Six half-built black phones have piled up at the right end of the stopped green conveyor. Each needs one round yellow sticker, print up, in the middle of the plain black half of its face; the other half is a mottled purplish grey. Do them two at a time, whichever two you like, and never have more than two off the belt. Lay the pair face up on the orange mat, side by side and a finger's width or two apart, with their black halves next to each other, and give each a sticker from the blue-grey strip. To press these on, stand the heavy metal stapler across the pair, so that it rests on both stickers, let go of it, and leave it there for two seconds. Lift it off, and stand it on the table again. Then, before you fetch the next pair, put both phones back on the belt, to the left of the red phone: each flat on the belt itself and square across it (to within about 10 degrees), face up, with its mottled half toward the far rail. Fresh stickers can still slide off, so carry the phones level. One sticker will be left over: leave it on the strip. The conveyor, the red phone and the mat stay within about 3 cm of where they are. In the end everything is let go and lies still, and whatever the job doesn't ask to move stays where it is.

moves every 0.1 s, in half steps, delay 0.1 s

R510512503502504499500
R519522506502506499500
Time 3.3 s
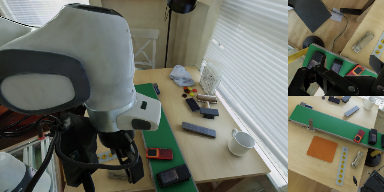C543 R484597283498599483441513580089e374492275

R538544511506512498500
R555562517508516497500
R552560516507516500500
R559564516507516500500
R566564518507516500500
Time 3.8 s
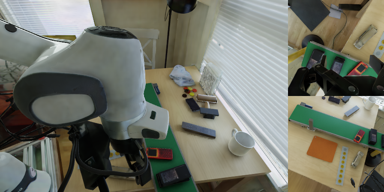C543 R490606285499599486446511583089e383491278

R570566520507516500500
R574570522507518500500
R577574523507518500500
R575572524506518498500
R577574523506518498500
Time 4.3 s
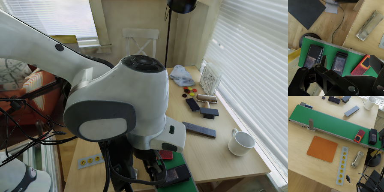C543 R501618289498599490453508588089e400492283

R577574523506518498500
R575572521506516498500
R577574520506516501500
R580576521506516501500
R578574522506516498500
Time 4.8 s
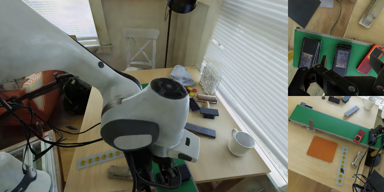C543 R512631292498600494461505592089e417496290

R578576522506516498500
R572572524507514500500
R567564523507512500500
R560554520507512500500
R552544514506510498500
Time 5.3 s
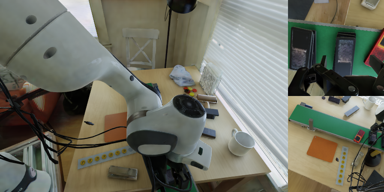C543 R522644296497600497470502595089e431503295

R542530509506508498500
R529526506506506498500
R519524506
R514522505
R511522504
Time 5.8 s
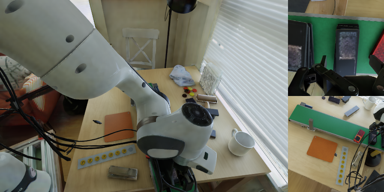C543 R526649296497600498473501596089e437508296

R509518506
R509518506
R509518506
R511516504
R511512504
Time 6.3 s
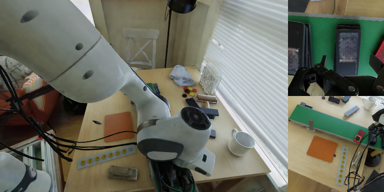C543 R526652296497600498474501596089e439509297

R511508504
R511504504
R511502504
R508500504
R504500502
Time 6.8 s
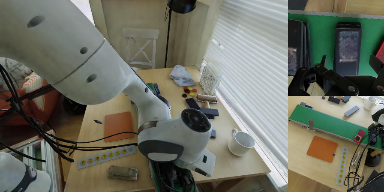C543 R527653297498600500474500596089e440510297

hold
hold
hold
hold
R500500500500500500460
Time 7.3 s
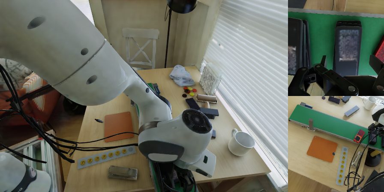C543 R527653297498600500473499596089e440510296

R500500500500500500460
R500500500500500500460
R500500500498500501460
R500500500498500501465
R500500500498500501476
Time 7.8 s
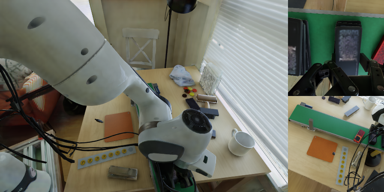C543 R528653297498600500473499596050e440510296

R499500498498500501480
R499500498498500501480
R499500498498500501480
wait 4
R499488498
R499476498
R498460497
R496446495
R486448505499512498490
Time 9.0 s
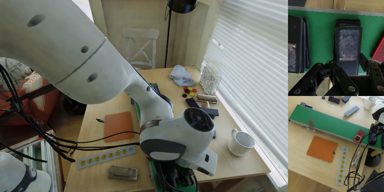C543 R529651297498600500472499596050e440510297

R475456513499524498490
R455468536499538498490
R436478552498548501490
R423482564498552501490
R420482569499552498490
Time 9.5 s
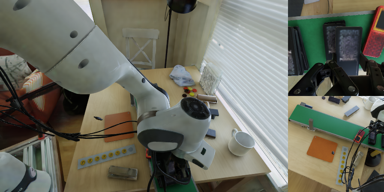C543 R524648305497600500493500600050e436507299

R429482555500542497490
R432480553499542496490
R431480551499544496490
R438482544499540496490
R435482550501542494490
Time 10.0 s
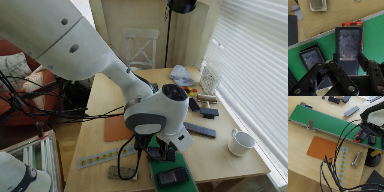C543 R514648318496600500519501598050e430504303

R433482554501544494490
R439482545501538494490
R435482550501540494490
R432482553499544496490
R441482544499538496490
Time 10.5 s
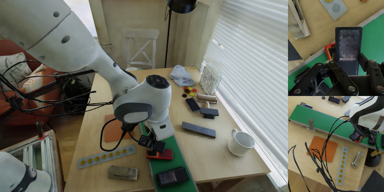C543 R504648330496600500543501590050e425502306

R438484551501540494490
R436484552501544494490
R442484543502538496490
R438484548502540496490
R436484552502544496490
